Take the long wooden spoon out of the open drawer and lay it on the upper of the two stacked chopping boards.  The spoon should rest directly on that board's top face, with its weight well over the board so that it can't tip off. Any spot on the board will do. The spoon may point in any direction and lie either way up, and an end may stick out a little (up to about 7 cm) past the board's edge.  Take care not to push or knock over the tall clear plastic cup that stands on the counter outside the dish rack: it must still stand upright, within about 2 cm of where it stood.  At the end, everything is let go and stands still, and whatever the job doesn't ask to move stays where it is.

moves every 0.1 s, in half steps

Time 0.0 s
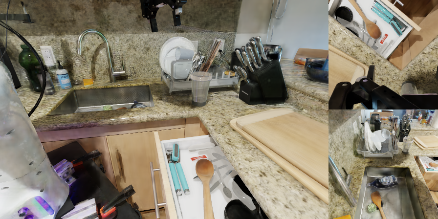C527 R502505382517598492430518569089e400442310

R513518480500496502500
R524536459501490504500
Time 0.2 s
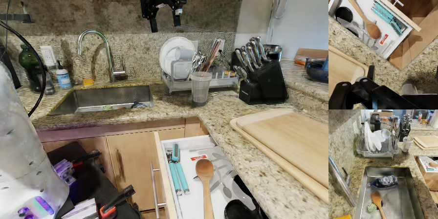C527 R503506381516598492429517568089e400442310

R526536457502490502500
R534544446502486502491
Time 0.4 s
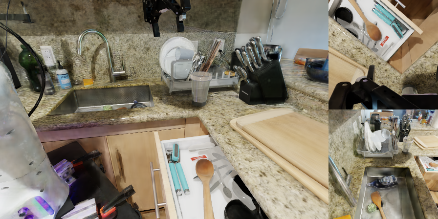C527 R505509378514599493427516567089e401442309

R535550442502484502491
R538556435502482502493
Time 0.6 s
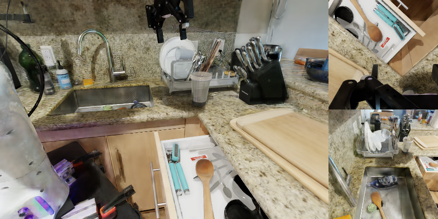C527 R507513374513599494425514565080e401442308

R530542448500486500500
R530544448500486500500
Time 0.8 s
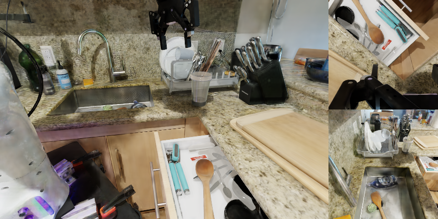C527 R509517370512599494423513563080e401443308

R532548448500484500500
R537558441500482500500
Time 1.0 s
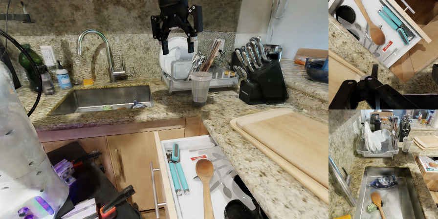C527 R511520367511599495421512560080e402443307

R529546452500486500500
R531550450500486500491
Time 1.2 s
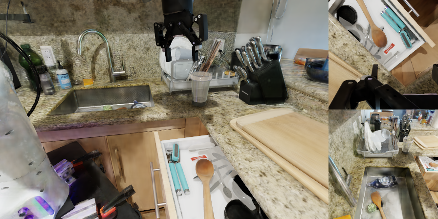C527 R513524363511599496419511558079e402443307

R533556452500484500491
R538566445500482502493
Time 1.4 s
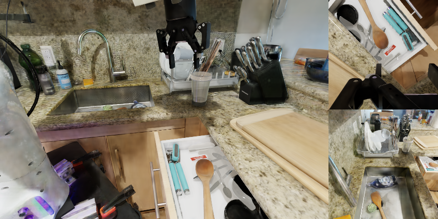C527 R515528360510599497417510555071e403442307

R531550456500486500500
R531554454500486502495
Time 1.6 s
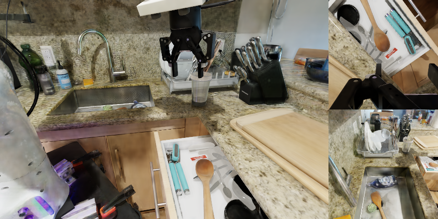C527 R517533357509600497415509552071e405442307

R533558454500484500495
R536568447500482502495
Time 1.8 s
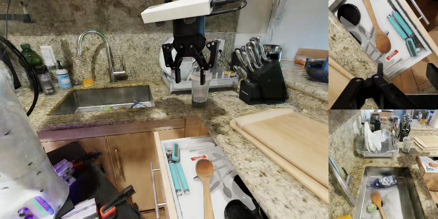C527 R518537354508600498414508550067e407442308

R529554456498486500500
R529558456498486502495
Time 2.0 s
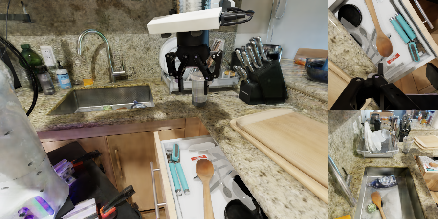C527 R520542351507600498412507547066e409442309

R531562456500484500495
R535572453500482502500
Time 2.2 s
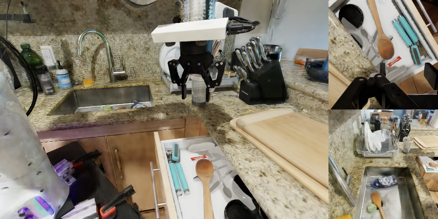C527 R521545349507600498411507545061e410441310

R528556462500486500500
R528560462500486502495
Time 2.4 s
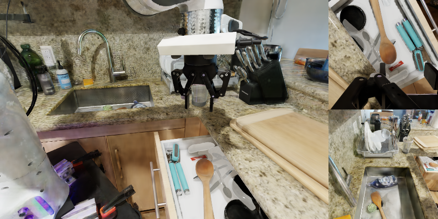C527 R524551345506600498409506541061e414441311

R527564466502484502495
R530574460502482502500
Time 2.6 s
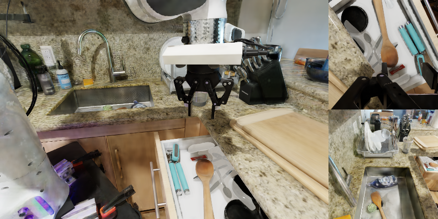C527 R525554343505600498408506538056e416441312

R524558471504488503500
R524564473503488505495
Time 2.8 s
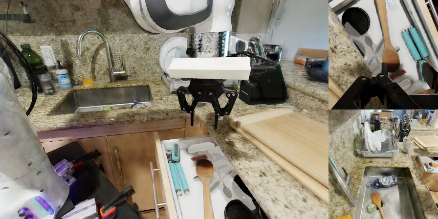C527 R526560339504600498406505535056e420441315

R526570475503486505495
R529580470503484505500
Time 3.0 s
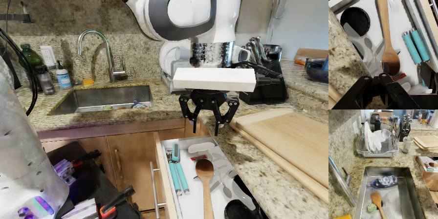C527 R527565338503600499405503531051e424441317

R526562477504488503500
R525568479502488502500
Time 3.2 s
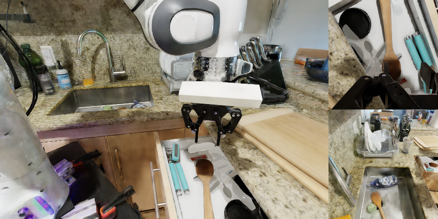C527 R528571335501600499404502529051e428442320

R525572481502486502500
R527576482502484502500
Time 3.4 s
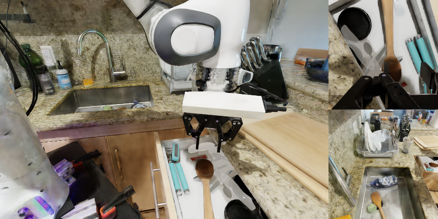C527 R529576334500600500403500526051e432443323

R525564481502488502500
R524558485500490500495
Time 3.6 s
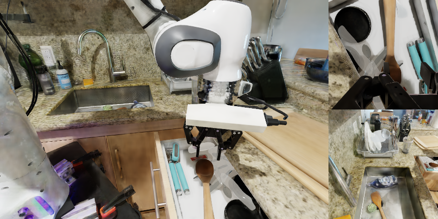C527 R529581333499600500403499523050e436444326

R526550490500494498495
R525542492
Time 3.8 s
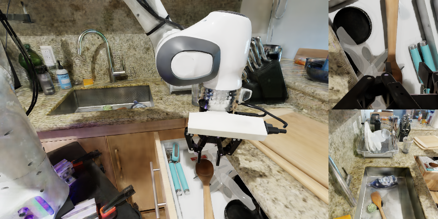C527 R530585332499600500402499521046e439445328

R523536493
R523530495
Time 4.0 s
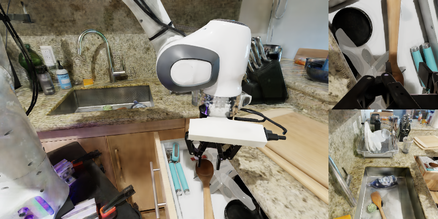C527 R530588331499600500402499521046e441446330

R521524497502498498500
R520522499
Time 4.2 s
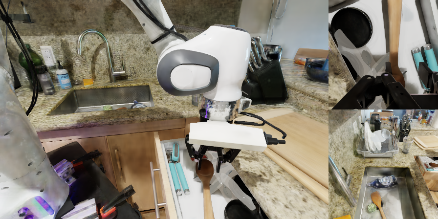C527 R530590331499600500402499521046e443447331

R520520499
R520518499
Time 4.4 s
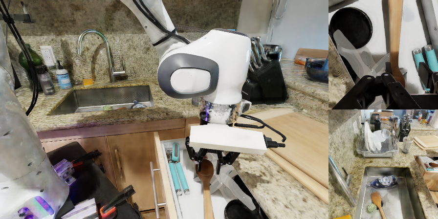C527 R530592331499600500402499521046e444447332

R520518499
R520512499
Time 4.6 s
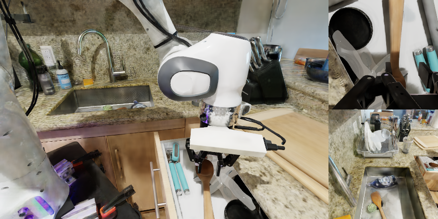C527 R530593331499600500402499521046e445448333

R518506501
R518502501
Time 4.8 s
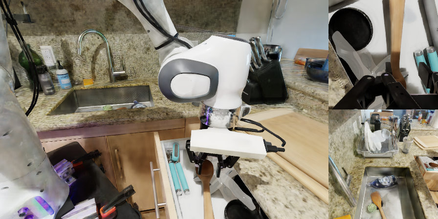C527 R531594331499600499402499521046e446448333

R518498503
R518498503
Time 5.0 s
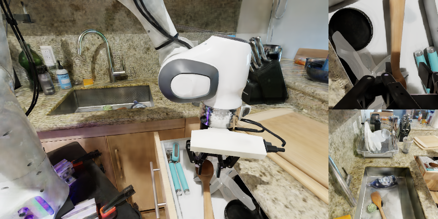C527 R531594331499600500402499521046e446448333

R518498503
R514498502
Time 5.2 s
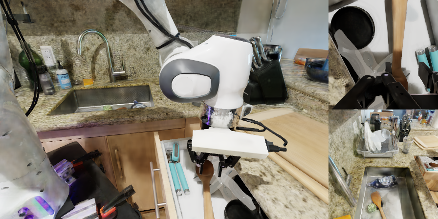C527 R532593331500600500402499521046e446449333

R510500499
R504500501
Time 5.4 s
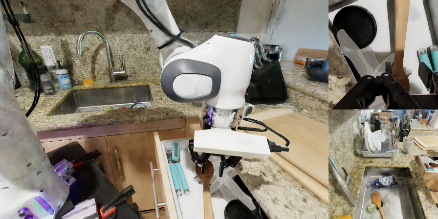C527 R533593331500600501402500520046e446449333

hold
hold
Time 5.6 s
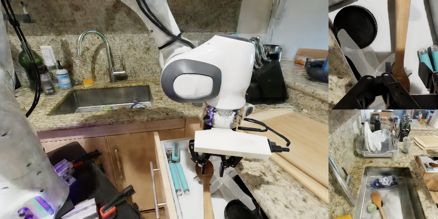C527 R533593331500600501402500520046e447449333

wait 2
R496530501500498500500
R492560501
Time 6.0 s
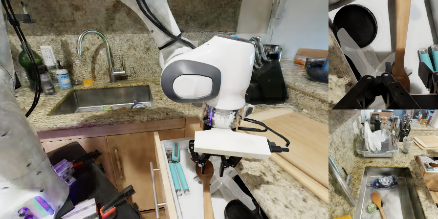C527 R533594331500600501402500520046e448449334

R488570498
R487586494
